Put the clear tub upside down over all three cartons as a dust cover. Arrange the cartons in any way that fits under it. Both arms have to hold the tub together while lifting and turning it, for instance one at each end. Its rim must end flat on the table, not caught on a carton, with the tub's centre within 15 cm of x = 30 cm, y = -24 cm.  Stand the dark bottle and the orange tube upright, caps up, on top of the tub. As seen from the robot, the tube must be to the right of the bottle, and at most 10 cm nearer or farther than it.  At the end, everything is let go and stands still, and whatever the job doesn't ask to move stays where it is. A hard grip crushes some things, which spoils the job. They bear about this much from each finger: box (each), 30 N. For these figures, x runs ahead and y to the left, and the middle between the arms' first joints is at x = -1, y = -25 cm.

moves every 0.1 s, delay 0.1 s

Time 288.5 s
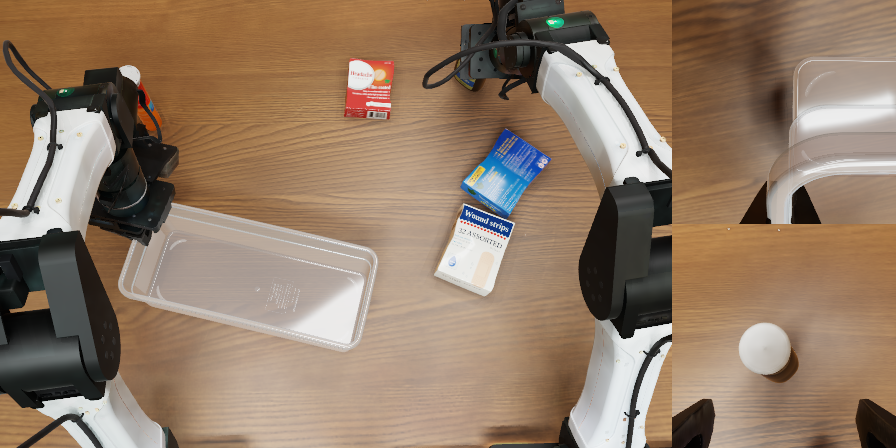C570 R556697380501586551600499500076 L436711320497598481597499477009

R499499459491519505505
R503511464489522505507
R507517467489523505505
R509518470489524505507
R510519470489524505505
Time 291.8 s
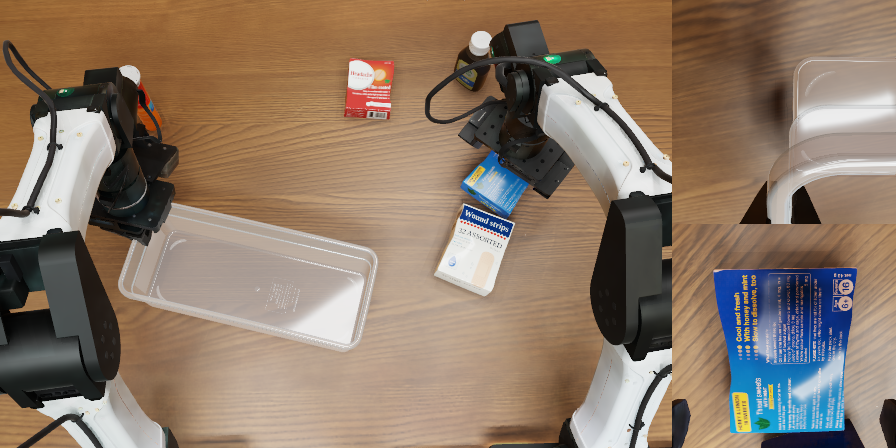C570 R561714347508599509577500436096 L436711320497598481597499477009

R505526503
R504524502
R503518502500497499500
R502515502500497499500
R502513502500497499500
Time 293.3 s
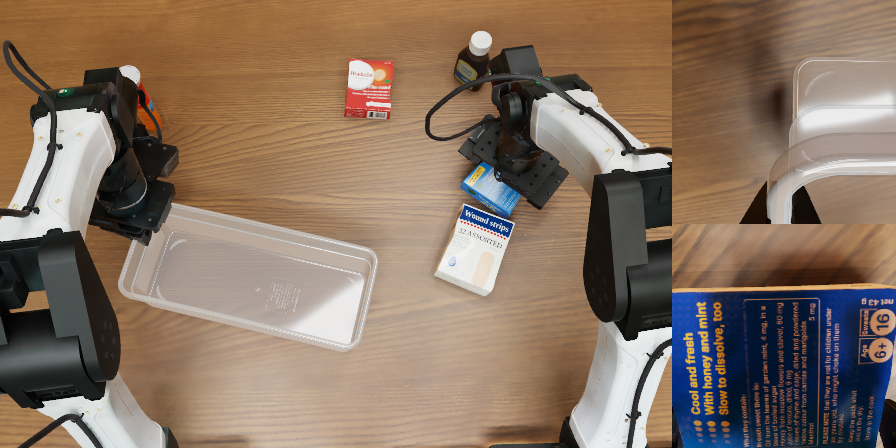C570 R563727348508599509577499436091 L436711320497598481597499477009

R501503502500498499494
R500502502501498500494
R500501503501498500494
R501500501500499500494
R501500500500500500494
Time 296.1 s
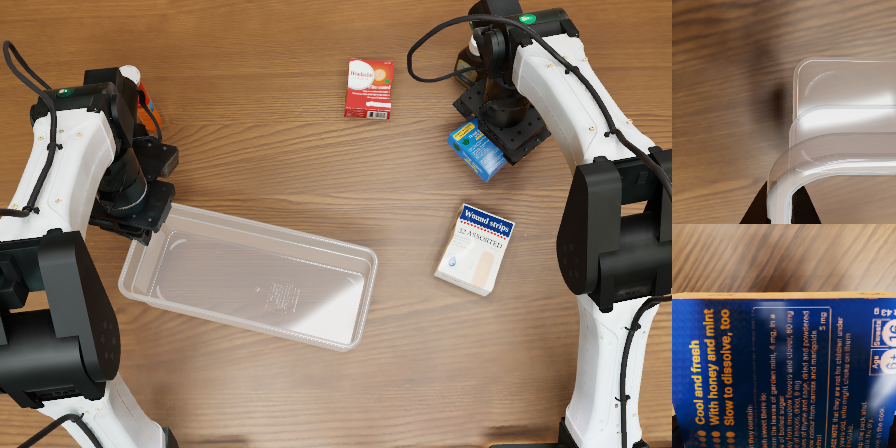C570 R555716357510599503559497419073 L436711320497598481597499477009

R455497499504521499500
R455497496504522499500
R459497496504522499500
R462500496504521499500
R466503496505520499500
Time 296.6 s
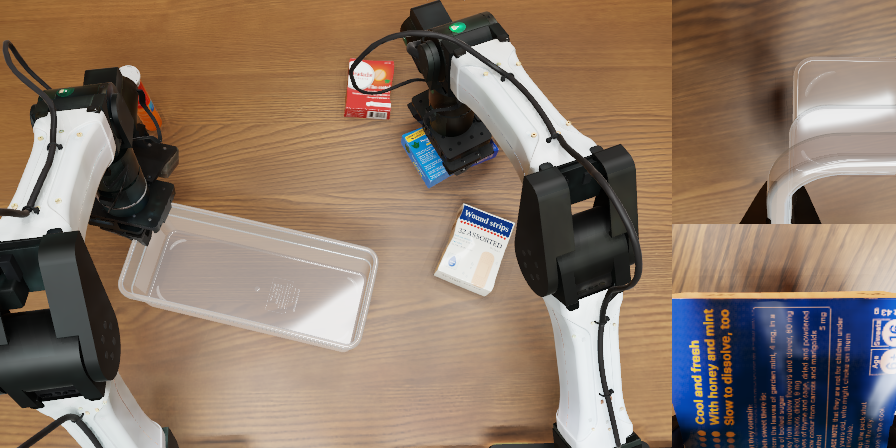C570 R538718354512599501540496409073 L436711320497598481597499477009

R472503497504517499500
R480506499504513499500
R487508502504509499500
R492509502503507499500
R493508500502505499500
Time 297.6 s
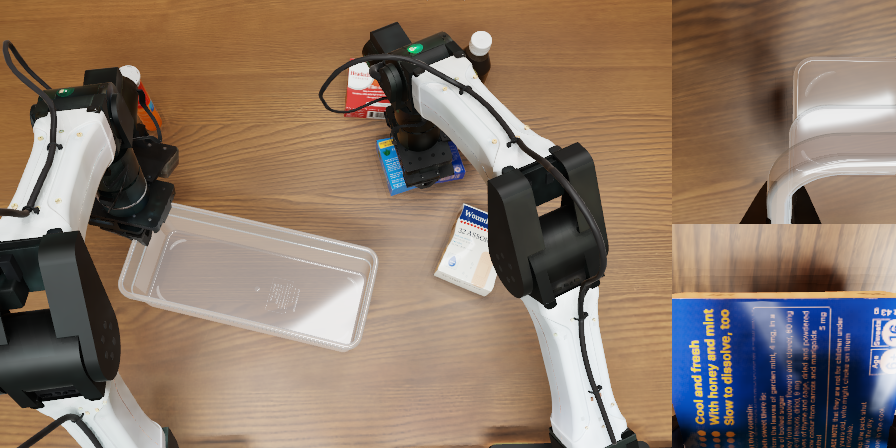C570 R531726353512599501525498403073 L436711320497598481597499477009

R496506498
R496505498
R496504498
R497503497
R496502498
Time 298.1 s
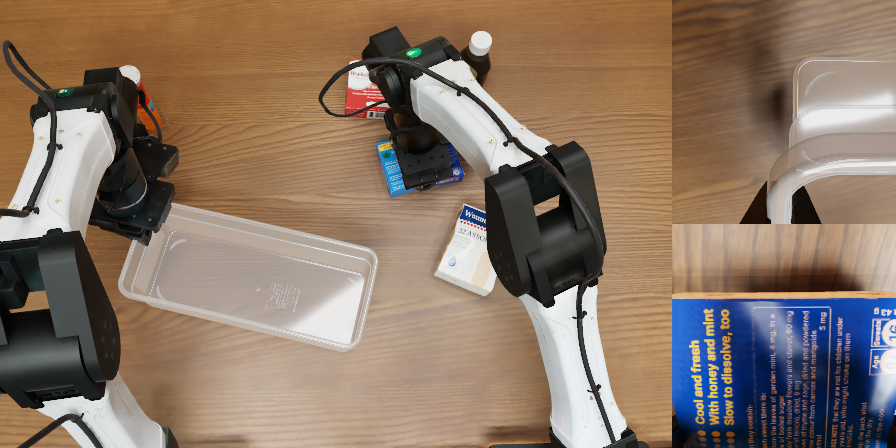C570 R531728353512599501525498403073 L436711320497598481597499477009

R496501498
R496500498
R496500498
R497500499
R498500499
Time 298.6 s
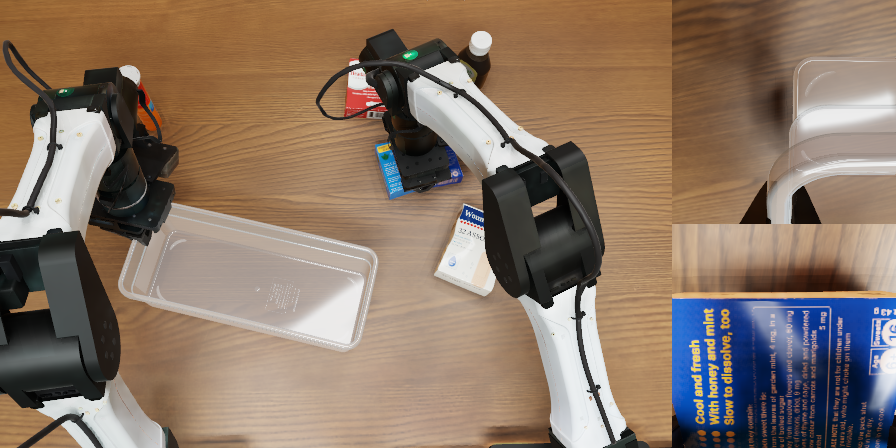C570 R530728353513599501524498403073 L436711320497598481597499477009

hold
hold
hold
hold
R500500500500500500525
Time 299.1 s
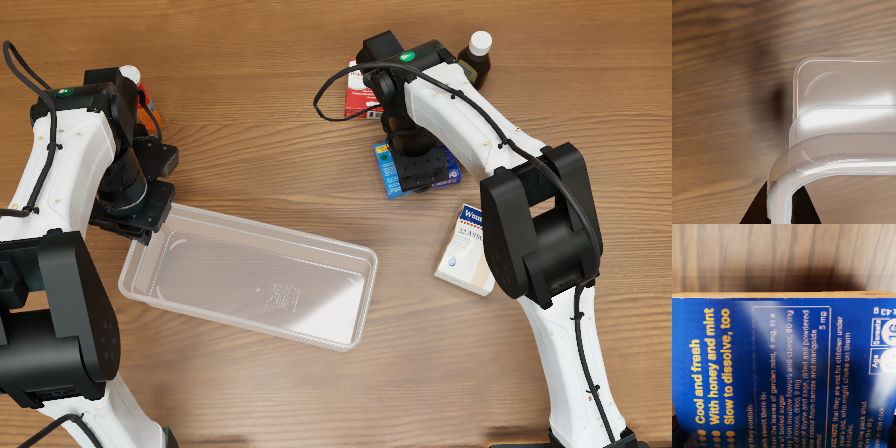C570 R530728352514599502524498403073 L436711320497598481597499477009

R500500500500500500525
R500500500500500501514
hold
hold
hold
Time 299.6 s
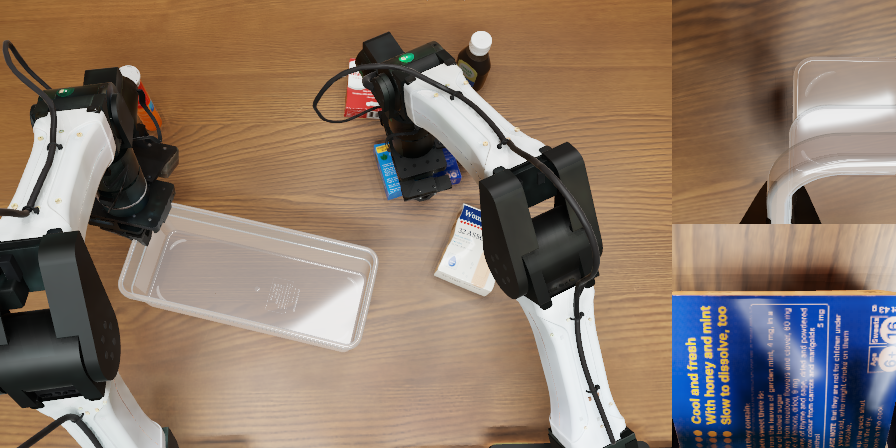C570 R530728352514599502524498403096 L436711320497598481597499477009

R499494501
R499491500
R497480501
R495470502
R492454505503499502500
R488444507505498504500
R489434505506494507500
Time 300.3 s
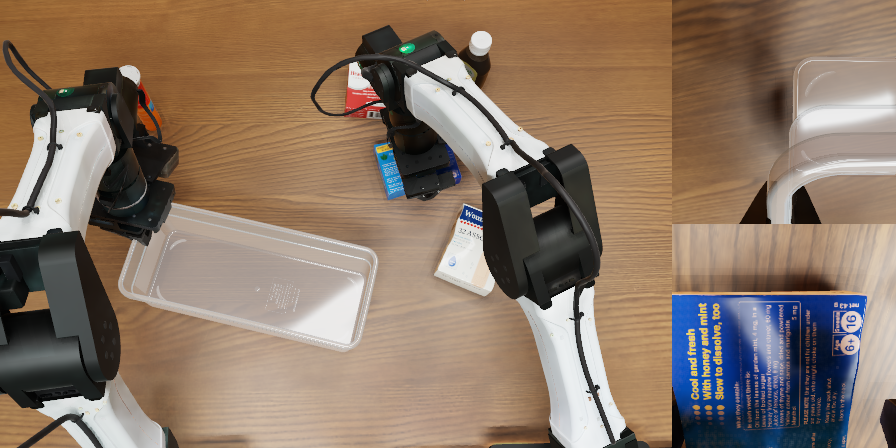C570 R530721350516599498525494403096 L436711320497598481597499477009

R490425504507490511500
R497428497507484514500
R503435491506479516500
R514460479501476514500
R523484473497475512500
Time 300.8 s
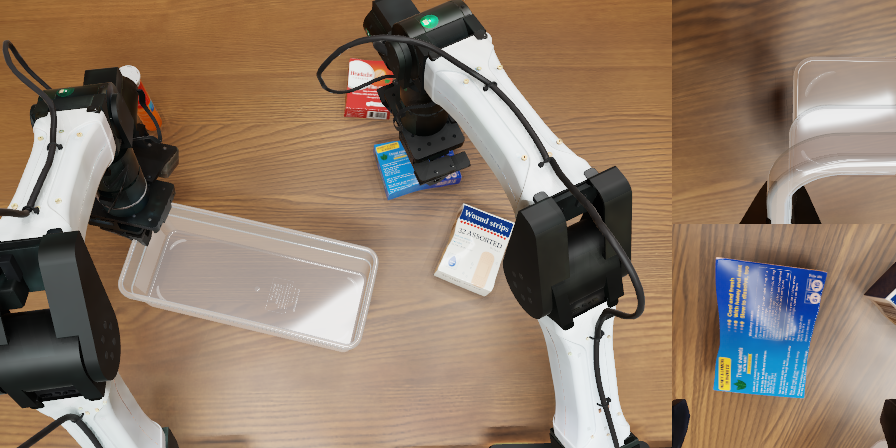C570 R530701347504600503541501409096 L436711320497598481597499477009

R518497477496480509500
R517500476496479509500
R517499475497477510500
R515493479499481509500
R515493482498479510500
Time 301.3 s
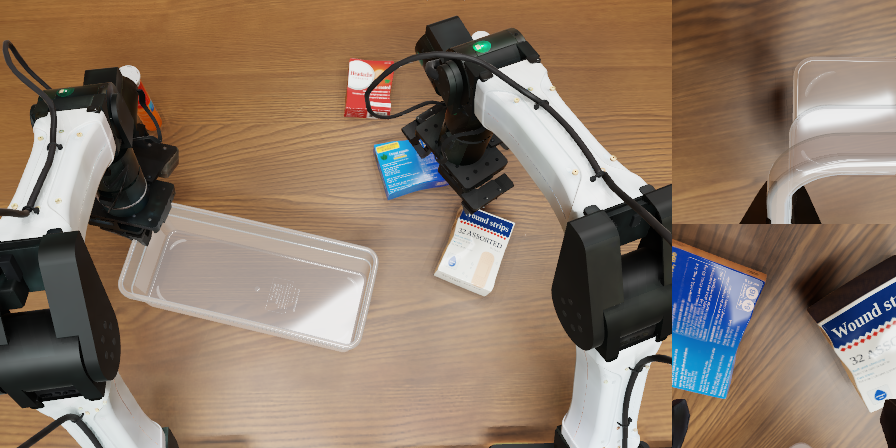C570 R540706335497600492561496421096 L436711320497598481597499477009

R514497482497477510500
R511496487498481508500
R510497488498481508500
R509496488498480509500
R510496489498482508500
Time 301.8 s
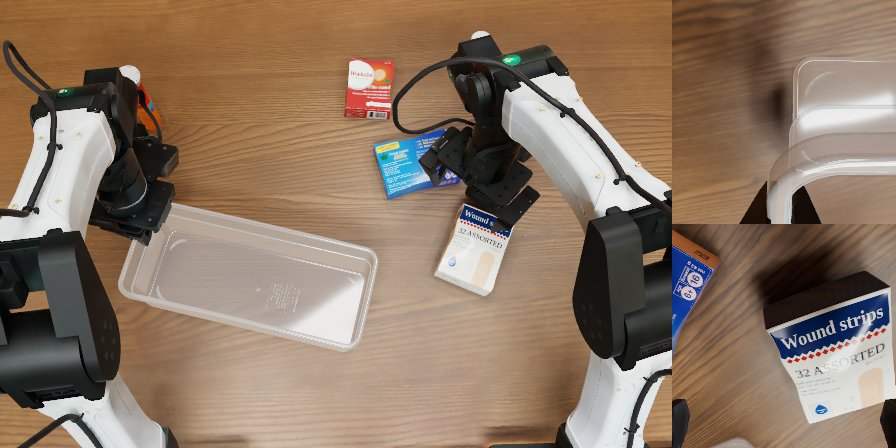C570 R545710329493598483577495437096 L436711320497598481597499477009

R509496491498484508500
R507495492498486507500
R507496491498487507500
R506496491498489506500
R506497492498490506500
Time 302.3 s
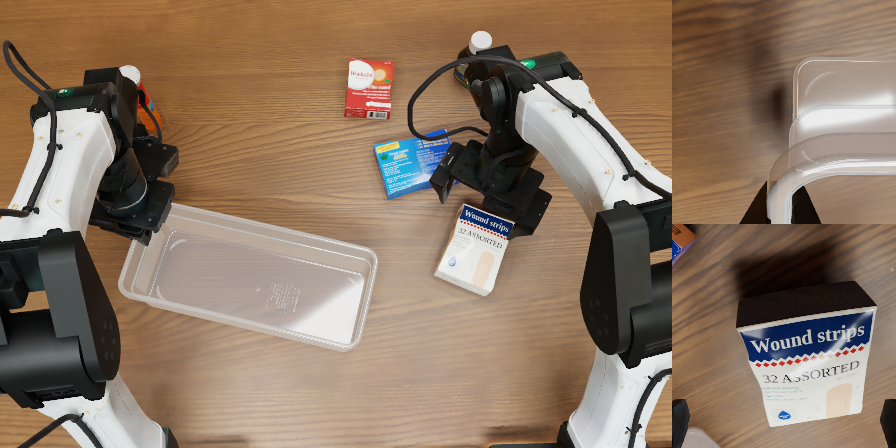C570 R548712326492597478587496451096 L436710320497598481597499477009

R504495494499493505500
R504495494498494505500
R504496493498494504500
R505497493498494504500
R503497495498495504500
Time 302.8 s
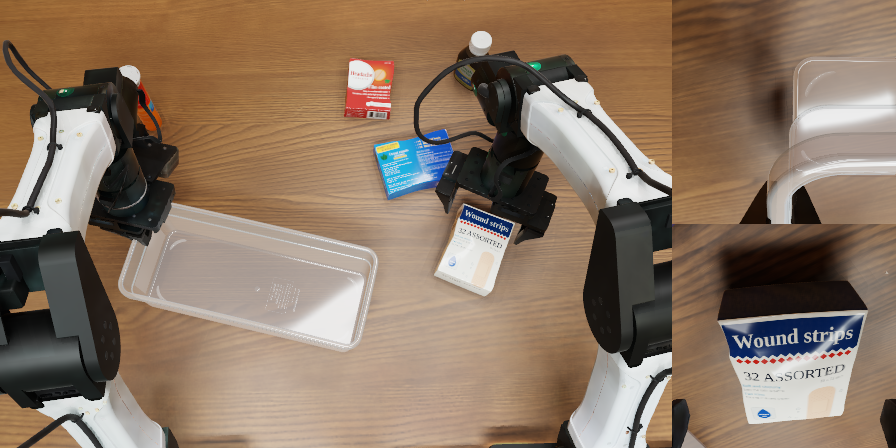C570 R550712324492597475591497458096 L436710320497598481597499477009

R502496497499497504500
R501495498499498503500
R501495498499499503500
R501495499500500503500
R501496499500500503500
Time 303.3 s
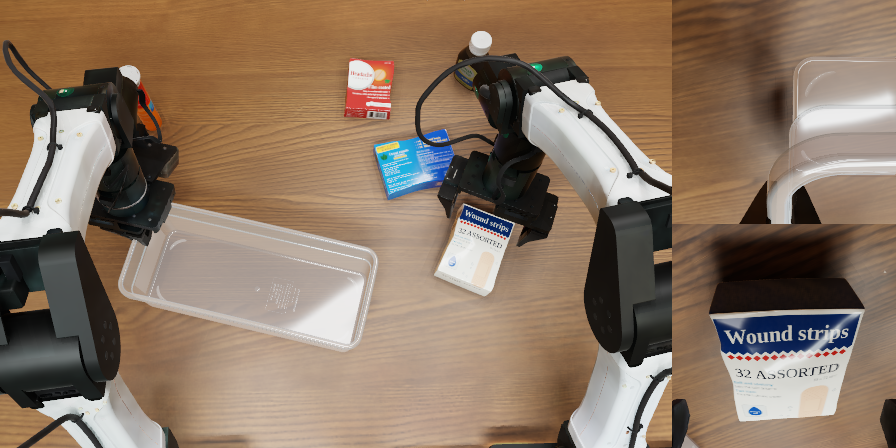C570 R550712323492596474592497461096 L436710320497598481597499477009

R500496499
R500496499
R499496499
R500497500
R500497500
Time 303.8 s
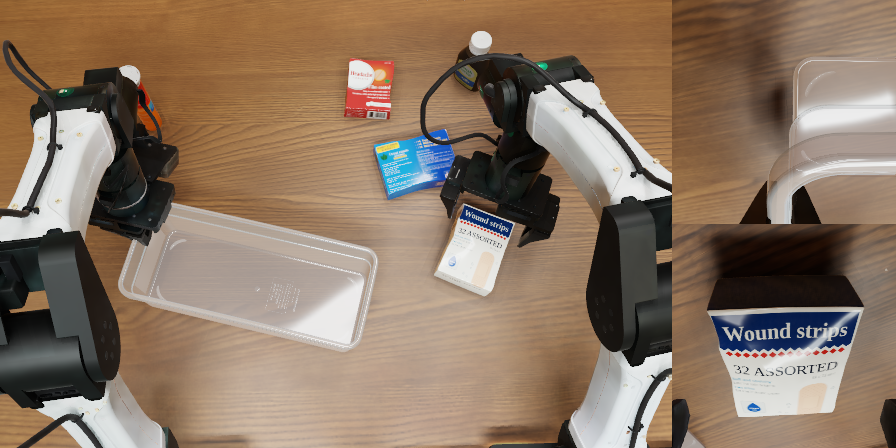C570 R551712323490596473592499461096 L436710320497598481597499477009

R500497500
R500497500
hold
hold
hold
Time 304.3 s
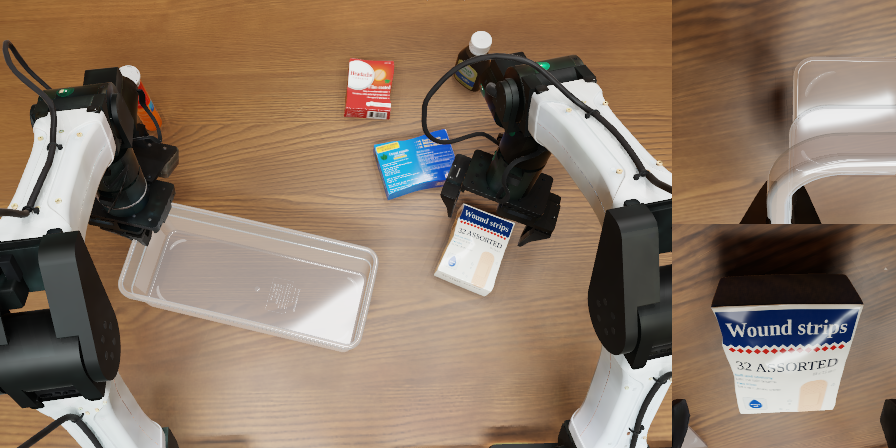C570 R550711323489596474592500461096 L436710320497598481597499477009

hold
R500504499
R500508498
R499515496
R498521496501499500500
R496523496
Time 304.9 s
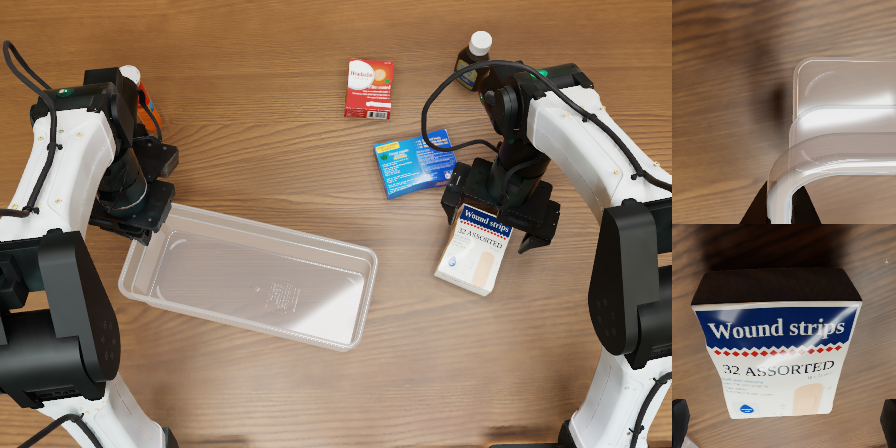C570 R551715321489596473592499461096 L436710320497598481597499477009

R496521496
R496516497
R495514498
R495514499
R494514499
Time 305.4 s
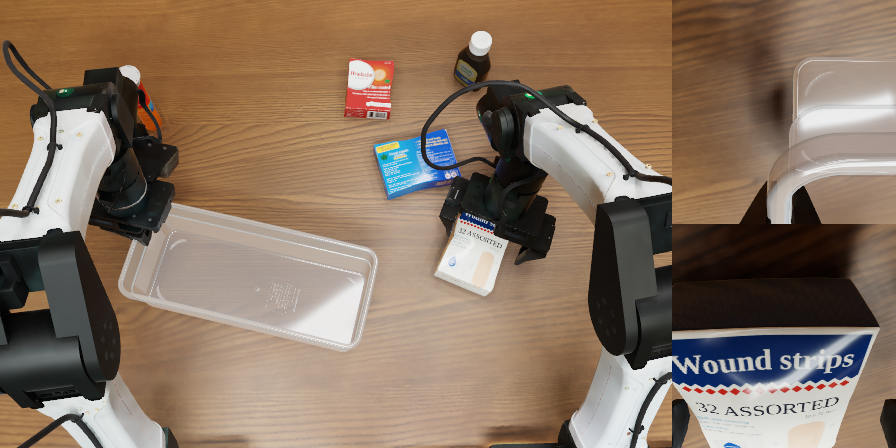C570 R551721320489596474592500461096 L436710320497598481597499477009

R494514498
R494512498
R494513498
R494515498
R494513498
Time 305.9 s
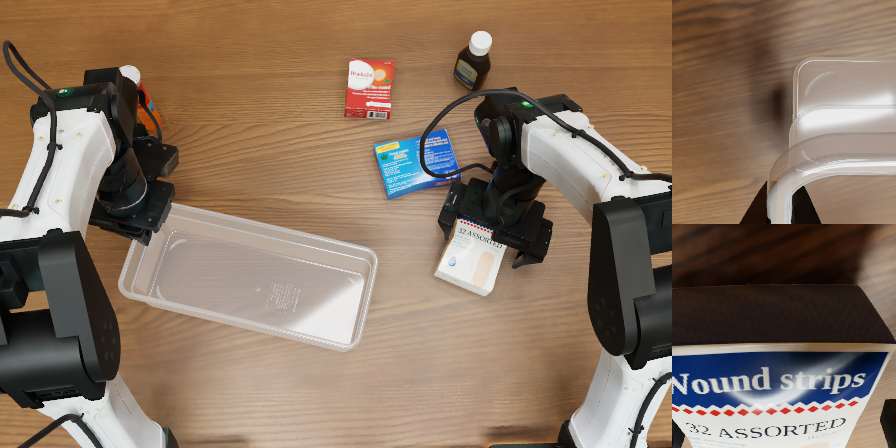C570 R551723319489596475592500461096 L436710320497598481597499477009

R495511498498500499495
R495510499498500500495
R495509499498500500494
R495509499498500499494
R495510499498500499494
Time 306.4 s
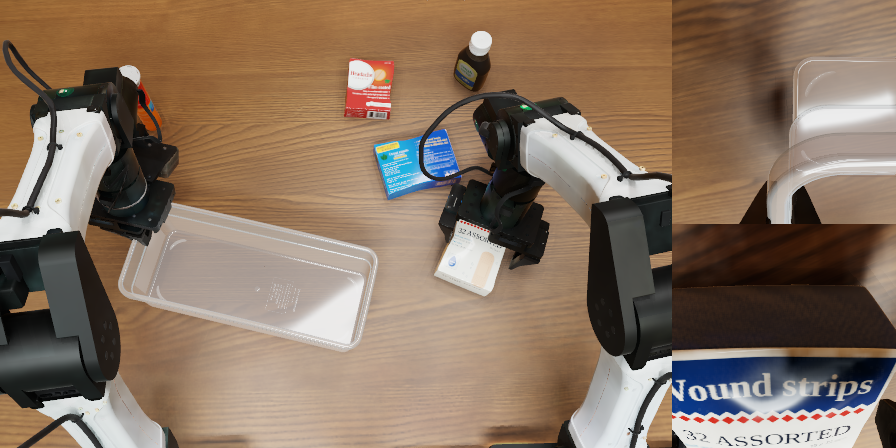C570 R551724319489596474592500461089 L436710320497598481597499477009

R496509499498500499494
R498506500499500500494
R499502501500500500494
R499500501500500500494
R500500501500500500494
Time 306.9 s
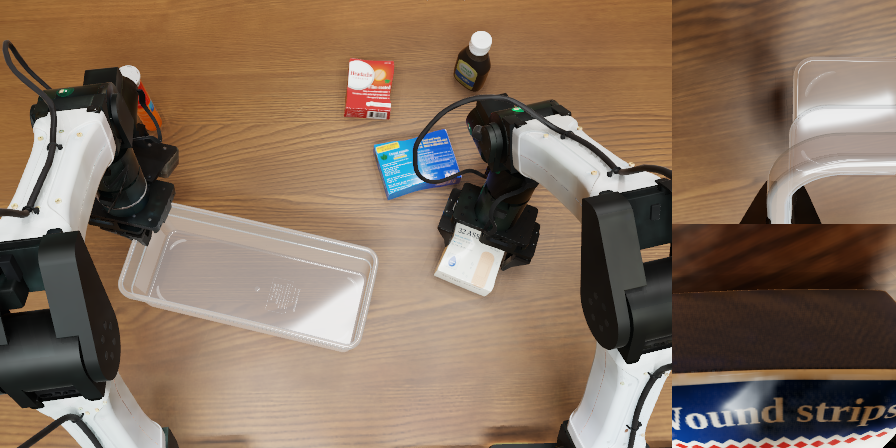C570 R550726318490596473592499462079 L436710320497598481597499477009

R500500501500500500494
R500500501500500500494
R500500501500500500494
R500500501501500500494
R500500501501500500494
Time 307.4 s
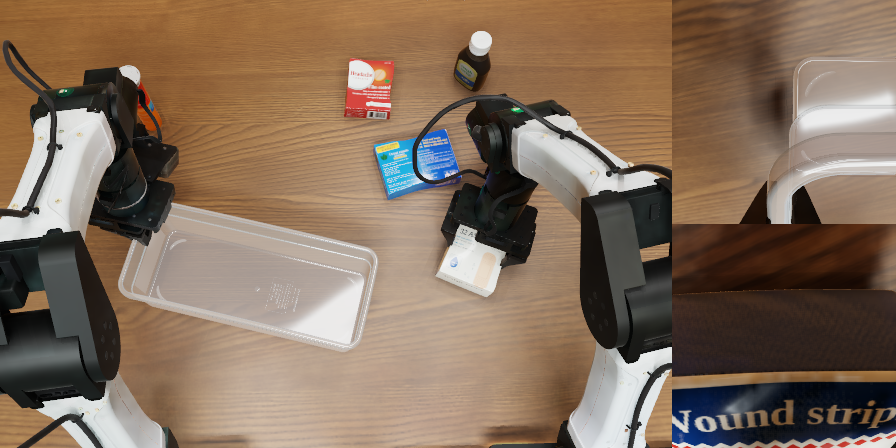C570 R550726318490596473592499462069 L436710320497598481597499477009

R500500501500500500494
R500500501500500500495
R500500501500500500495
R500500501500500500507
hold
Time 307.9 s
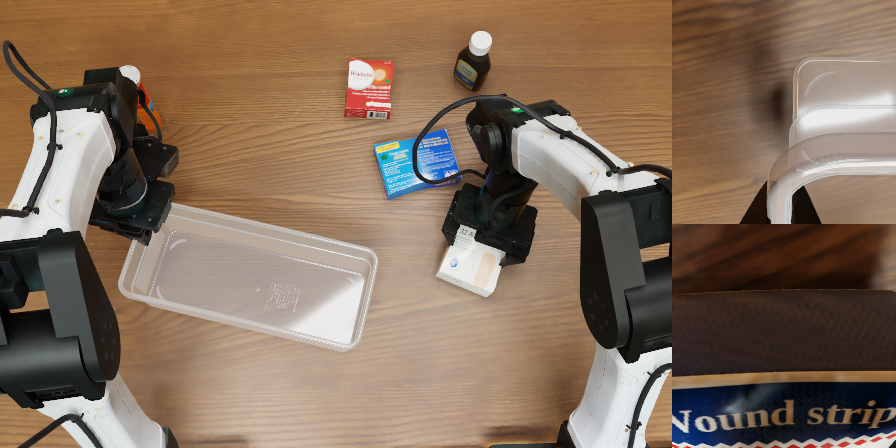C570 R550726318490596473592499462069 L436710320497598481597499477009

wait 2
R500493501
R500487501
R499472504501503500500
R498458506501505500500
R495443514503511501500
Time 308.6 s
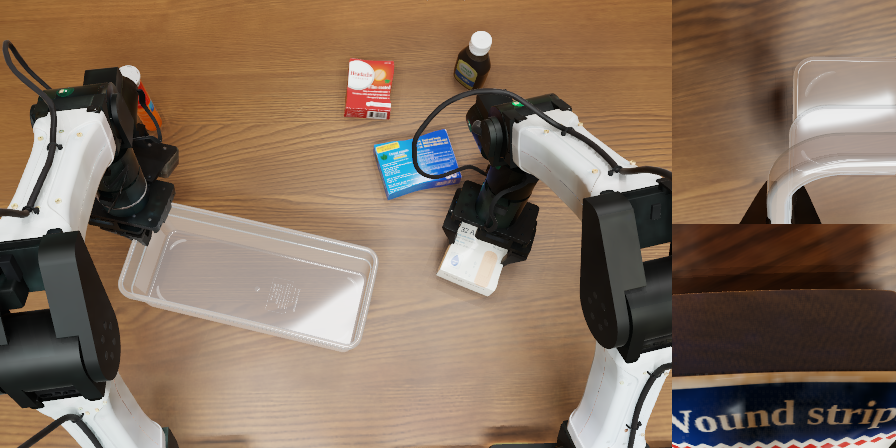C570 R550722318490595469592496460069 L436710320497598481597499477009

R492433522506517501500
R480438527507522501500
R470447528507525501500
R463466523504524501500
R458482517501522501500
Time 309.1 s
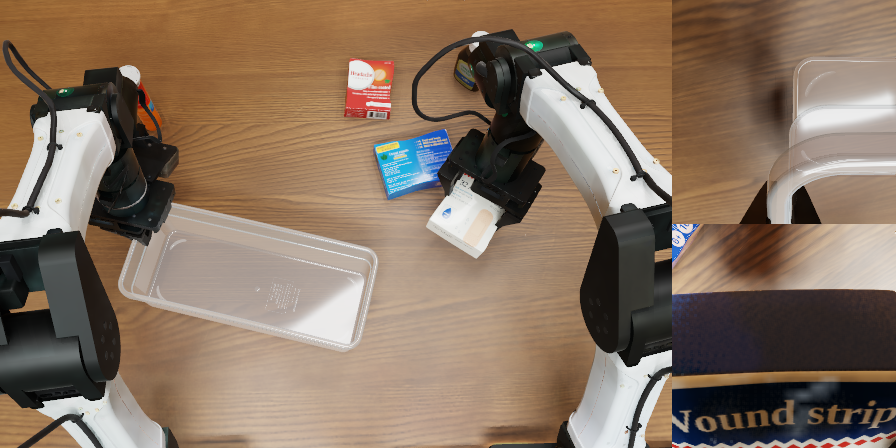C570 R542701329484596479580501440069 L436710320497598481597499477009

R458496514498521501500
R472499507496516500500
R473497509498516500500
R469494512499517500500
R461495515499518500500
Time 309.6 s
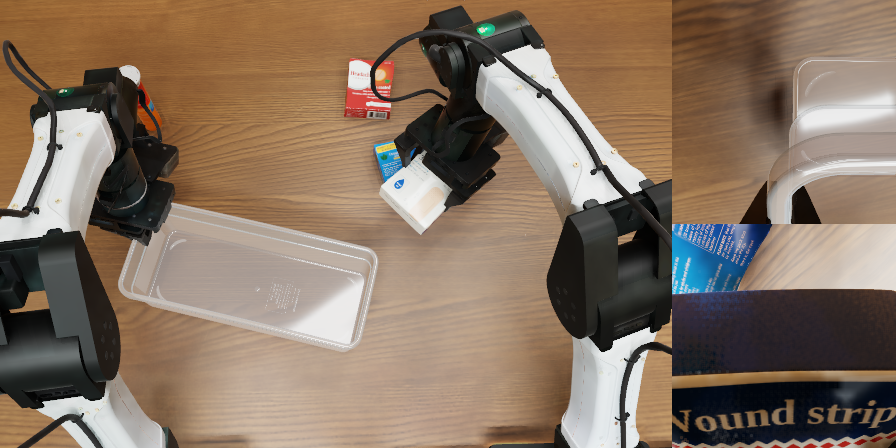C570 R528701335480596482567500426069 L436710320497598481597499477009

R471496509498514500500
R472499508498515500500
R470498510498516500500
R464499514499517500500
R463509511498518500500
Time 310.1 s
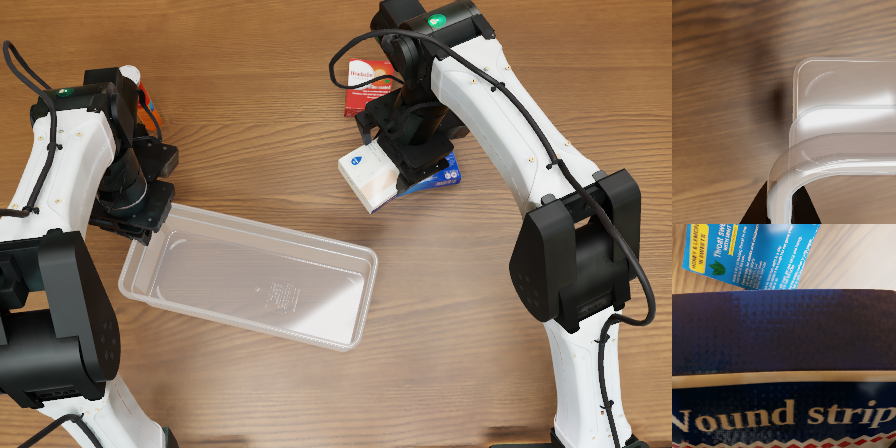C570 R513701341476596486553501415069 L436710320497598481597499477009

R466518509498520500500
R472521508498519500500
R477525507498518500500
R481527506498516500500
R485529503498514499500
